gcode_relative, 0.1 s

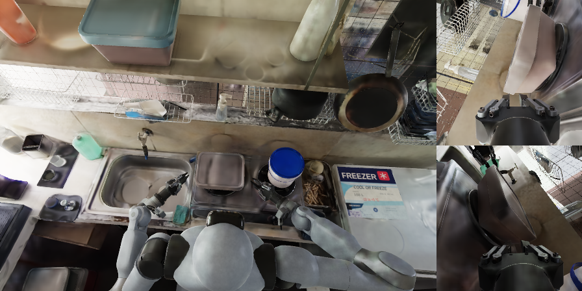R 408 -144 198, 65 73 -20, 48 -20 85, 21. L 406 200 199, 78 -62 -2, -22 -24 -95, 20. Camera -81 17 1282, 53 3 -85, 8 -100 2

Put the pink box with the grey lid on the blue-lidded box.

T1 G91 G1 X3.9 Y2.0 Z-5.2 A0.4 B0.0 C-0.1 S19.6
T2 G91 G1 X0.7 Y-3.3 Z-9.2 A0.0 B0.5 C0.4 S19.8
